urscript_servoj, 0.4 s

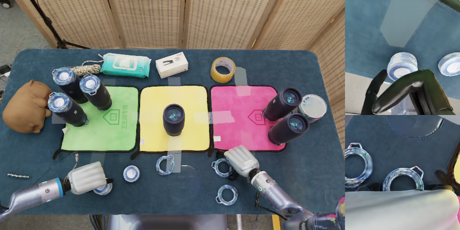R joints 47 -84 -19 -82 -68 60 2, 345 -213 11, -23 41 -89, 88 47 -1, 79, tips -11 84 132, -20 148 143, -27 81 91, -40 84 74, -56 80 64. L joints -36 -74 7 -71 128 58 -3, 267 240 37, -34 -16 -93, 44 -90 0, 58, tips 19 87 127, 35 134 144, 34 79 85, 49 83 74, 61 81 59. Camera 229 -18 865, 35 1 -94, 3 -100 0
servoj([0.8136, -1.4614, -0.3367, -1.4243, -1.1854, 1.0519, 0.0278]) # right
rq_move(60) # right
set_thumb([-0.011, 0.084, 0.132]) # right
set_index([-0.020, 0.148, 0.143]) # right
set_middle([-0.027, 0.081, 0.091]) # right
set_ring([-0.040, 0.084, 0.074]) # right
set_little([-0.056, 0.080, 0.064]) # right
servoj([-0.6296, -1.2861, 0.1280, -1.2421, 2.2392, 1.0093, -0.0500]) # left
rq_move(109) # left
set_thumb([0.019, 0.087, 0.127]) # left
set_index([0.035, 0.134, 0.144]) # left
set_middle([0.034, 0.079, 0.085]) # left
set_ring([0.049, 0.083, 0.074]) # left
set_little([0.061, 0.081, 0.059]) # left

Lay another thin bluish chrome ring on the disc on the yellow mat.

servoj([0.8128, -1.4624, -0.3360, -1.4217, -1.1869, 1.0521, 0.0302]) # right
rq_move(43) # right
set_thumb([-0.010, 0.084, 0.131]) # right
set_index([-0.020, 0.147, 0.143]) # right
servoj([-0.7234, -1.1509, 0.0965, -1.4287, 2.1890, 0.9209, -0.0605]) # left
rq_move(154) # left
